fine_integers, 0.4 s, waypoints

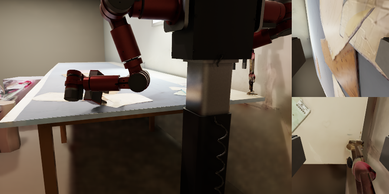R 298 -434 169, -3 -3 -100, 3 -100 3, 78. L 304 416 51, 70 -54 -47, -37 29 -88, 78. Camera -811 572 273, 92 -32 -21, -32 -95 0
29805,-43443,16901,31066,521,-405,7797,30438,41577,5138,-10327,21212,-12771,7762

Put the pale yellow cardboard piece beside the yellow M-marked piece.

29805,-43443,16901,31066,521,-405,7759,30125,41896,5138,-10339,21249,-12749,7800
